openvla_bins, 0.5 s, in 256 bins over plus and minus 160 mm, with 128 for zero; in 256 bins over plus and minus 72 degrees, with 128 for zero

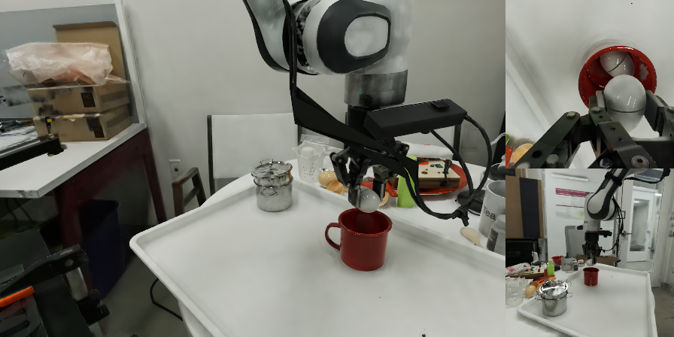R 196 51 585, 7 92 39, -96 17 -24, 39. Camera 423, -7 -92 -39

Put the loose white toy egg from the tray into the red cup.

131 140 133 128 128 128 1
